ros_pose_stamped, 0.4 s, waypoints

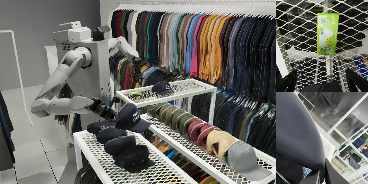R 545 -642 243, 90 -41 -15, -24 -76 60, 7. L 306 341 133, 5 0 -100, -70 71 -3, 74. Camera 1053 -1716 839, -32 88 -34, 94 34 0
right_pose: {position: {x: 0.5454, y: -0.6416, z: 0.2429}, orientation: {x: 0.755, y: 0.087, z: 0.557, w: 0.336}}
right_gripper: {position: 0.0071}
left_pose: {position: {x: 0.3059, y: 0.3411, z: 0.1330}, orientation: {x: -0.378, y: 0.925, z: -0.008, w: 0.026}}
left_gripper: {position: 0.0741}

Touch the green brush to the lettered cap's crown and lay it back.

right_pose: {position: {x: 0.5770, y: -0.6817, z: 0.2243}, orientation: {x: 0.763, y: 0.081, z: 0.545, w: 0.340}}
right_gripper: {position: 0.0000}
left_pose: {position: {x: 0.2959, y: 0.3420, z: 0.1308}, orientation: {x: -0.379, y: 0.925, z: -0.007, w: 0.011}}
left_gripper: {position: 0.0753}
